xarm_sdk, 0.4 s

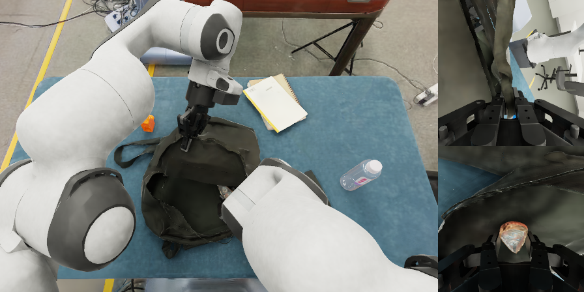R 400 -43 40, 51 34 -79, -54 84 1, 35. L 492 69 235, -73 30 -62, -48 42 77, 8. Camera 216 -19 861, 39 1 -92, 1 -100 -1
right.set_servo_cartesian([400.4, -43.5, 39.6, 179.3, 37.9, -148.0])
right.set_gripper_position(350)
left.set_servo_cartesian([491.5, 68.8, 235.1, 128.7, -9.0, -119.8])
left.set_gripper_position(81)

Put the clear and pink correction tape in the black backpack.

right.set_servo_cartesian([415.6, -37.6, 34.9, 179.1, 39.2, -148.0])
right.set_gripper_position(2)
left.set_servo_cartesian([491.6, 69.0, 235.1, 128.6, -8.9, -119.8])
left.set_gripper_position(2)
